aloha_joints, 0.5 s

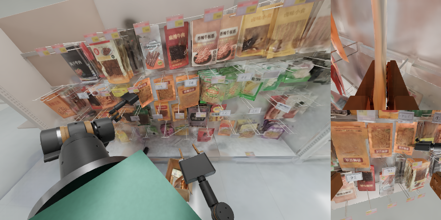R joints 111 -126 43 59 76 -9 -93, 378 271 799, 45 89 5, -89 45 -1, 72. L joints -79 -52 52 -76 24 -35 112, 483 886 905, 99 11 10, -11 99 -1, 4. Base. Head 49 43. Camera 126 40 1356, 45 64 -62, 73 -66 -16
[-1.373, -0.906, 0.915, -1.324, 0.427, -0.610, 1.950, 0.05, 1.929, -2.196, 0.758, 1.030, 1.329, -0.159, -1.615, 1.00, 0.000, 0.000, 0.000, 0.851, 0.751]

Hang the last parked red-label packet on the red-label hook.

[-1.325, -0.797, 0.917, -1.148, 0.366, -0.925, 1.935, 0.00, 1.929, -2.196, 0.758, 1.030, 1.329, -0.159, -1.615, 1.00, 0.000, 0.000, 0.000, 0.849, 0.752]
